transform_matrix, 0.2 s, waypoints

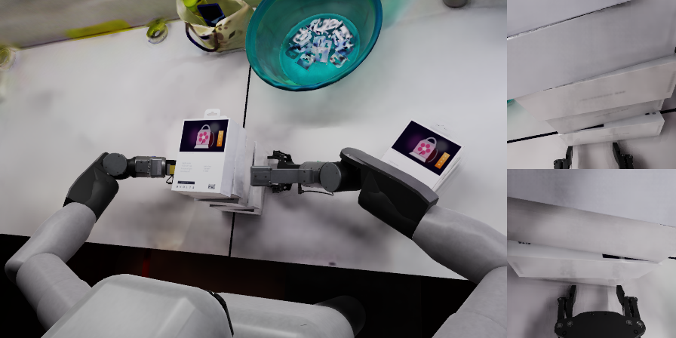R 372 126 22, 18 79 -58, 97 -4 26, 64. L 379 290 22, 11 -83 -54, -97 3 -24, 66. Camera 152 -202 896, 23 39 -89, 10 -92 -38
right matrix: -0.182 0.966 0.185 0.372 0.608 -0.037 0.793 0.126 0.773 0.257 -0.581 0.022; gripper: 0.064
left matrix: -0.218 -0.970 0.108 0.379 -0.551 0.031 -0.834 0.290 0.806 -0.241 -0.541 0.022; gripper: 0.066

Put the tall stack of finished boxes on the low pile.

right matrix: -0.168 0.969 0.181 0.371 0.624 -0.038 0.781 0.121 0.764 0.244 -0.598 0.013
left matrix: -0.208 -0.974 0.093 0.373 -0.560 0.041 -0.828 0.291 0.802 -0.224 -0.553 0.016
